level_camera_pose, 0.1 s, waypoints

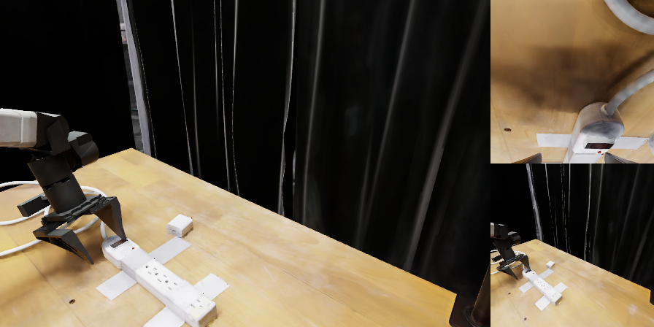R -260 406 479, 33 93 -14, 47 -4 88, 74. Camera 456, 0 43 90, 100 -1 0
R435601370533593486547496588074

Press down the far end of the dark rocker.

R433610368529594481547503588074
